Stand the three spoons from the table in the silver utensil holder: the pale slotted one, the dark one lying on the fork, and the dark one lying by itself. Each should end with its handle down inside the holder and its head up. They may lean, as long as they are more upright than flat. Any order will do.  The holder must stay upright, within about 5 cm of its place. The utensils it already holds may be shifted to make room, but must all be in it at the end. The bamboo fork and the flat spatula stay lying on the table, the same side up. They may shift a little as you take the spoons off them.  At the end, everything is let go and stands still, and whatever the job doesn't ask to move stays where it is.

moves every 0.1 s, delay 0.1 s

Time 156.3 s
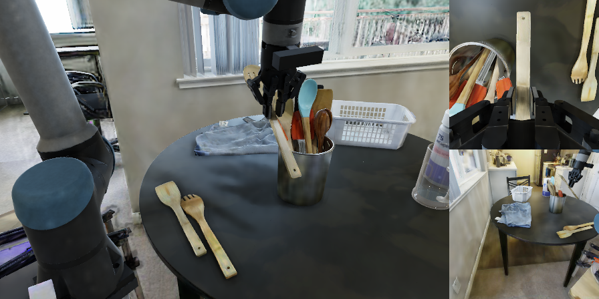C527 R531558421495597525406504466020

R579435519523504512490
R564448516518503509490
R550459512514502507490
R533473508510501505490
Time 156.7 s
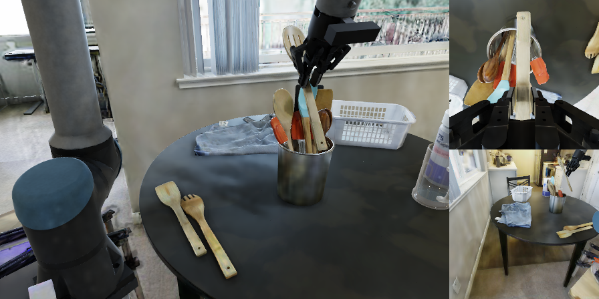C527 R549543426488590541405501470020

R520484505506501503490
R510491503503501502490
R505495502
R502497501
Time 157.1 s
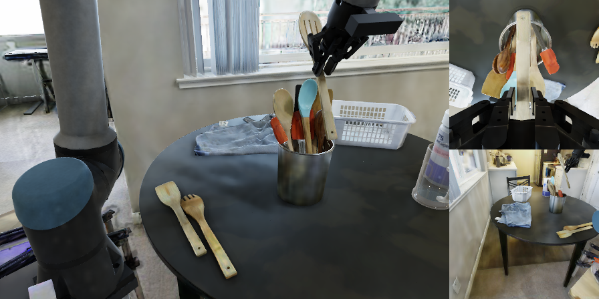C527 R553540427486588546405500470020

R501498501
hold
hold
hold
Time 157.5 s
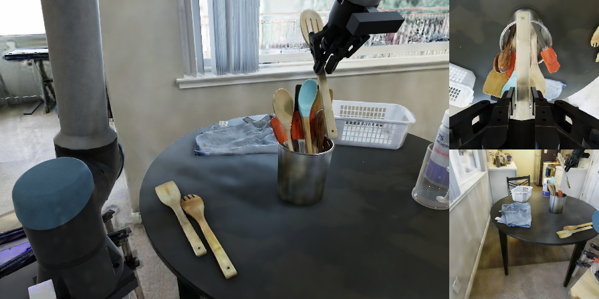C527 R554539427486588546404500471020

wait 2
R498501506504500501490
R497500511508501502490
R495505520516502504490
R493510527522503506490
R493523524523503506490
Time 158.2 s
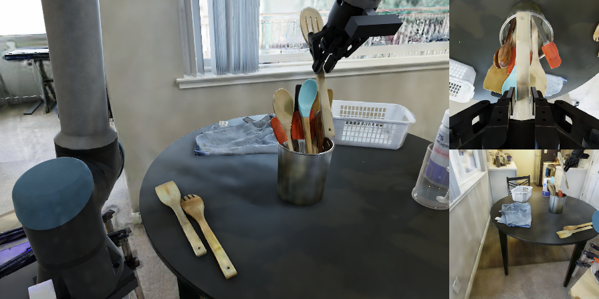C527 R553539430484583553404500472020

R495534520522503506490
R498549508516503504490
R500560498510502503490
R502566491505501501490
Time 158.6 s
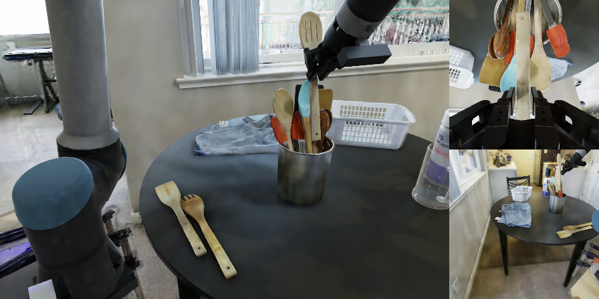C527 R552548434482572567403500474020

R502570486
R502565486
R502560486
R502549488
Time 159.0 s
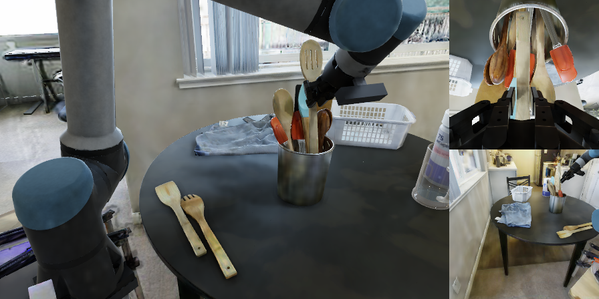C527 R553564432482571568403500474020

R501540490
R501529493
R500521495
R500513497
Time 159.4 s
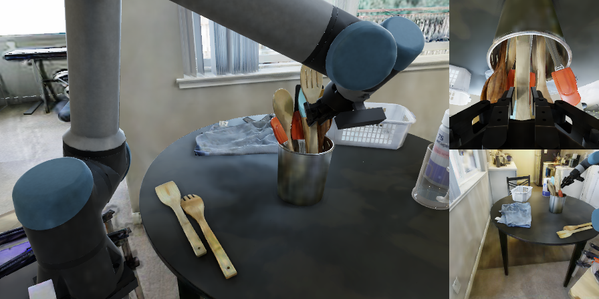C527 R553572430482571568403500474020

R500508498
R499505498
R499504498
R499502498500500500516
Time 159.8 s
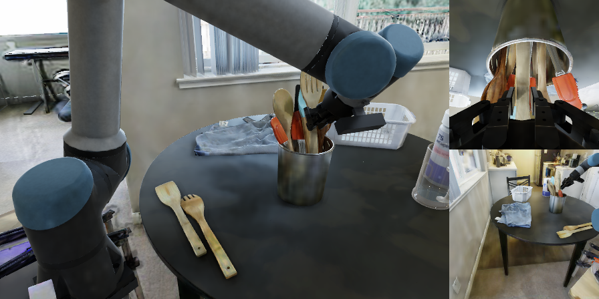C527 R554574429482571568403500474020

R499501498500500500516
R500501499500500500516
R500500499500500500516
R500500500500500500515
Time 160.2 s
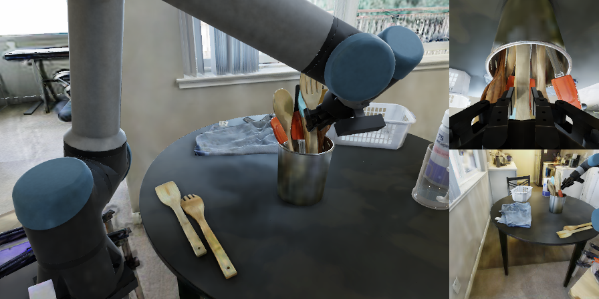C527 R553574429482571568403500474035

hold
hold
hold
R501496497
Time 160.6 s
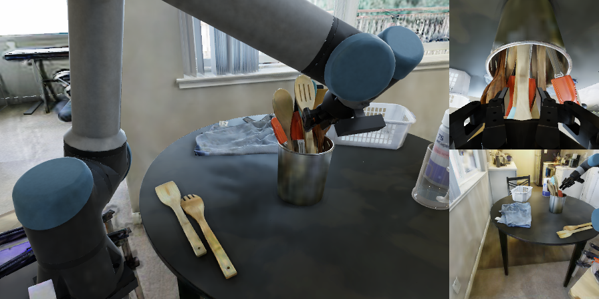C527 R553574429482571568403500474036

R501494494
R504485486
R506477479
R509465469
R511455460
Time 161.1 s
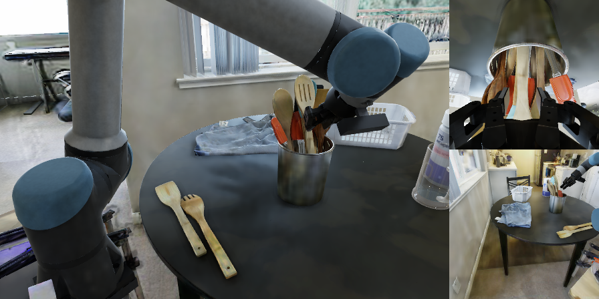C527 R554571425482571568403500474036

R511452457500500500540
R511450456500500499540
R509457463500500499540
R508464469500500499540
